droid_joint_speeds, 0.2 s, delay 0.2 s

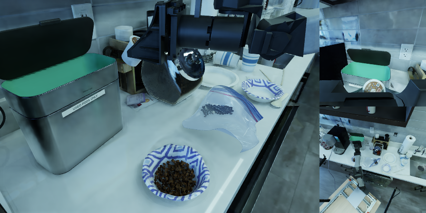R joints 47 103 88 15 2 0, 399 415 266, 71 70 -1, 70 -71 1, 46. Camera 13 565 395, 74 -39 -54, -46 -89 0

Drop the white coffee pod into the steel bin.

[-0.11, 0.41, 0.52, -0.10, -0.22, 0.01, 0.52]
